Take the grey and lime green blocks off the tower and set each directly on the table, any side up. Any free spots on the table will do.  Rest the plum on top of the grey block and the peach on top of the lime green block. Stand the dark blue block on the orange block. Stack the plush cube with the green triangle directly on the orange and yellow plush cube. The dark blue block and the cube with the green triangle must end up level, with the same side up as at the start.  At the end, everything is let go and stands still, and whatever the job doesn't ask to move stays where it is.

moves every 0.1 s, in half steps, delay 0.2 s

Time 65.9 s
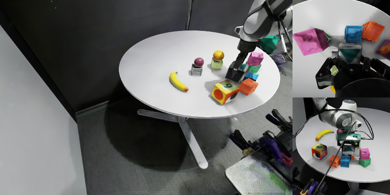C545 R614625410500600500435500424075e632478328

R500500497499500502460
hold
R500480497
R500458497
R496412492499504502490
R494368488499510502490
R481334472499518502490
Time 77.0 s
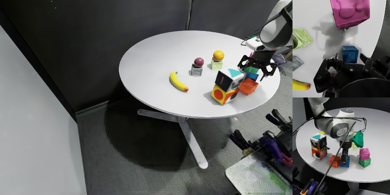C545 R627630396499600500577500436088e636475324

R499500494
R498498496
hold
hold
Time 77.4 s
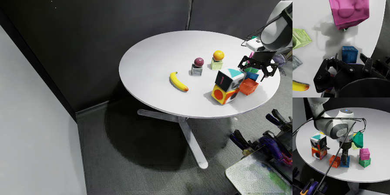C545 R627630396500600500577500437088e636475325

hold
hold
hold
hold
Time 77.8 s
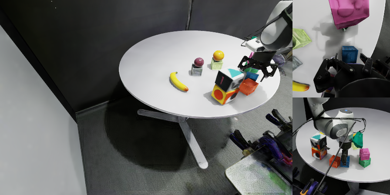C545 R627630396500600500577500436088e636475324

hold
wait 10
R500500500499500502460
R500500500499500502460
R500500500499500502460
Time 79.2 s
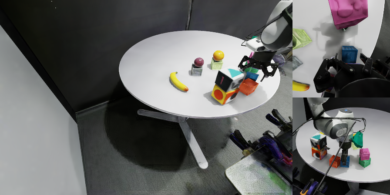C545 R627630395500600500577500436086e636475324

R500498500499500502460
R500498500499500502460
R500498500499500502460
R498498499499500502460
